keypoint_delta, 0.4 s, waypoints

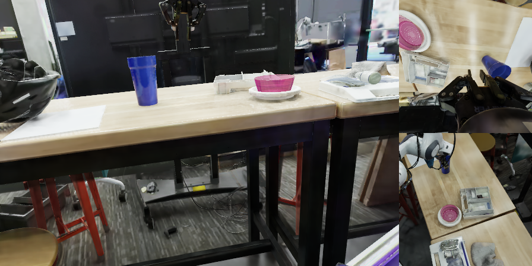R -48 -27 846, -12 98 16, -96 -8 -26, 32. Camera 173, -3 32 95, 100 8 0

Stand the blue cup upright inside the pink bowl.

R423511513507499502498499502
